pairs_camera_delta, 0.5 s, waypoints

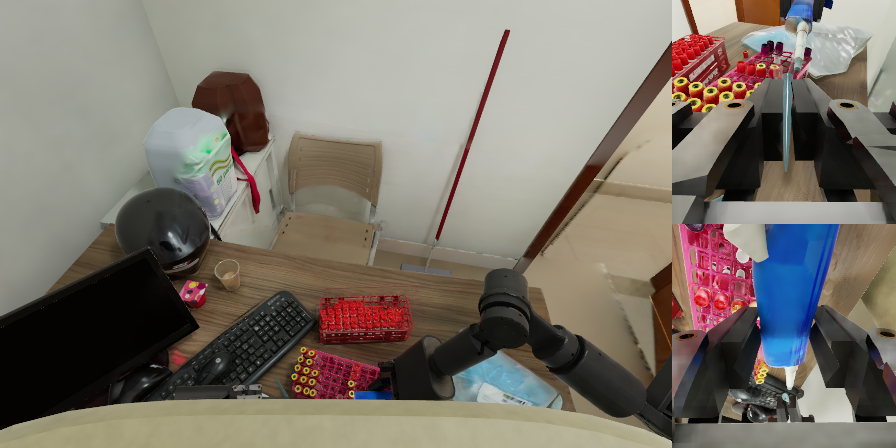R 82 352 640, -40 64 66, 3 73 -69, 32. L -110 370 645, 94 11 33, 16 70 -69, 5. Base. Camera 865, 1 -68 -73

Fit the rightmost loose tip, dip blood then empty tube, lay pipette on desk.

R: rotation rx=+0.2 ry=-0.2 rz=+0.1 grip=-32 | L: position x=+3 y=+5 z=-3 grip=-5
